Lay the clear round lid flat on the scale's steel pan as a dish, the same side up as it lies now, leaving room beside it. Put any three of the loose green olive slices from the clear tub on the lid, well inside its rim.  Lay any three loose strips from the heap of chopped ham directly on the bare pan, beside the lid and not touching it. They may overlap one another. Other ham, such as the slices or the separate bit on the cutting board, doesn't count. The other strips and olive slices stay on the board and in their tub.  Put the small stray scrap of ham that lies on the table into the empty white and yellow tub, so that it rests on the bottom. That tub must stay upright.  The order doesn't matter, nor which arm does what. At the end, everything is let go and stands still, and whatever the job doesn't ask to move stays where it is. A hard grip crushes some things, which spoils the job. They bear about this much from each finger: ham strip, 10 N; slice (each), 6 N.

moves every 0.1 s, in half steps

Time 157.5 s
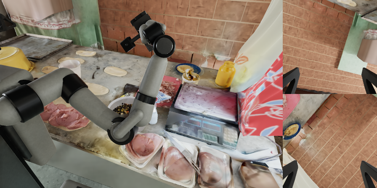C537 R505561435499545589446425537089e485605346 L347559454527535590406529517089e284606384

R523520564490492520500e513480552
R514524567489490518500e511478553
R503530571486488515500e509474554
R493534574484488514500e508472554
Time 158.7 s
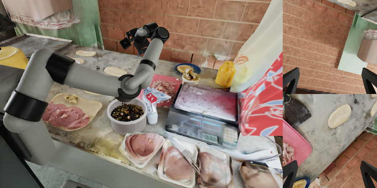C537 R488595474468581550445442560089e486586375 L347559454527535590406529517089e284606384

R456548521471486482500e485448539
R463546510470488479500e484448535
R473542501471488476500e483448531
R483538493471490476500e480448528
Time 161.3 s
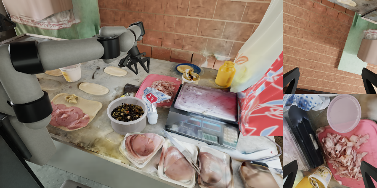C537 R501618452539588474435546560089e471553387 L347559454527535590406529517089e284606384

R501496502
hold
hold
hold
R492524494491500492468
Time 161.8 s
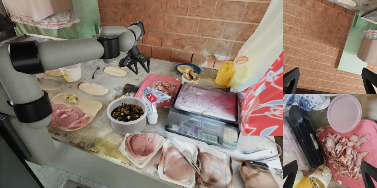C537 R501618452539588473435547559083e470554388 L347559454527535590406529517089e284606384

R486548490482500483468
R479564488476498479481
R476566491477498480500
R480562490477500482500
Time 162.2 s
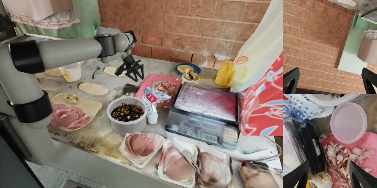C537 R498630449551577461442564550056e465556393 L347559454527535590406529517089e284606384

R483562487477500480500
R475564489477500480500
R472566492477498482500
R480542498488498489500
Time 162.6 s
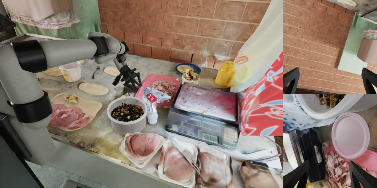C537 R495641447561562451451578538056e457562402 L347559454527535590406529517089e284606384

R485538499491500492500
R494538494491502492500e468528525
R491544492491502492500
R482536497493498498500
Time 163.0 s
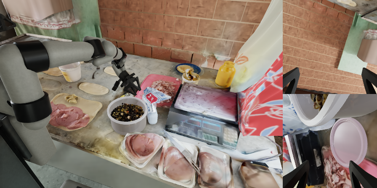C537 R494647445564555447456583533056e452567406 L347559454527535590406529517089e284606384

R490526501
R500522500e477518514
R501522497e473520515
R494522502498500501500
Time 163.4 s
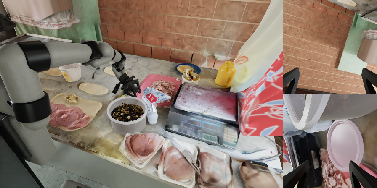C537 R495651445565553446458585533056e449570408 L347559454527535590406529517089e284606384

R487522506
R494524500
R499524496
R499516498
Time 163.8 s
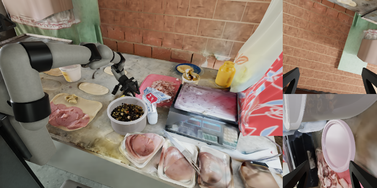C537 R494654446565553446458585533056e447573410 L347559454527535590406529517089e284606384

R496512499
R497508499e491506503
R499506498e491506503
R496504499
